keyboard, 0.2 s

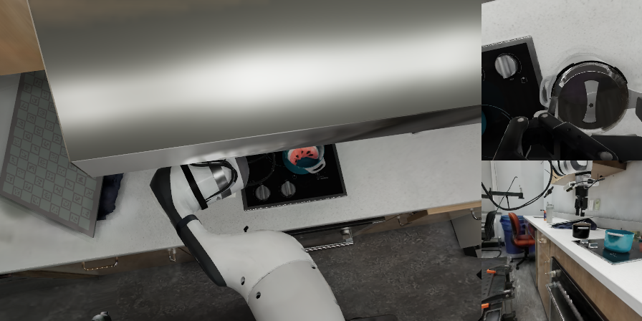R -88 952 281, -2 100 -1, -100 -2 4, 88. Camera 1084, 0 95 31, 100 1 0

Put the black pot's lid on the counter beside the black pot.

-
